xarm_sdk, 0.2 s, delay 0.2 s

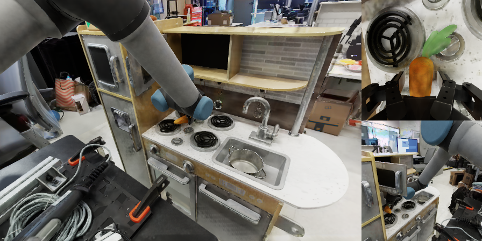R 780 143 93, 28 23 -93, -14 -95 -27, 54. Camera 195 -331 571, 63 55 -54, 63 -78 -5
arm.set_servo_cartesian([780.3, 142.9, 92.9, -163.9, -13.5, -12.0])
arm.set_gripper_position(538)

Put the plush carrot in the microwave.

arm.set_servo_cartesian([780.8, 142.7, 92.9, -163.7, -13.2, -12.0])
arm.set_gripper_position(115)
